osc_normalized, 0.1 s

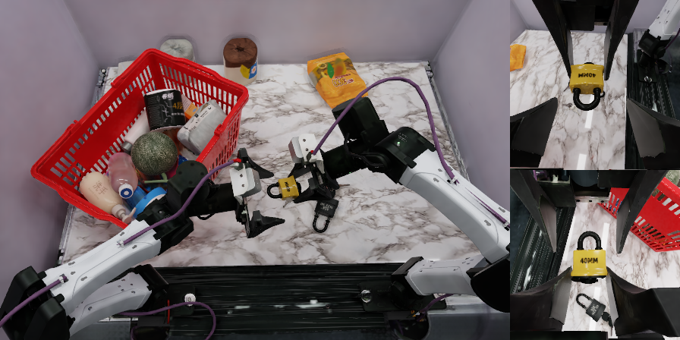R 184 -32 244, -12 86 -50, 98 20 10, 49. L 169 10 227, 18 -98 -11, -98 -17 -6, 104. Camera -162 56 938, 49 -1 -87, -2 -100 0

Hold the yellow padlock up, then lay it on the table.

[0.000, 0.000, 0.000, 0.000, 0.000, 0.000, 0.88, 0.005, -0.018, 0.001, -0.004, -0.005, 0.005, -1.00]
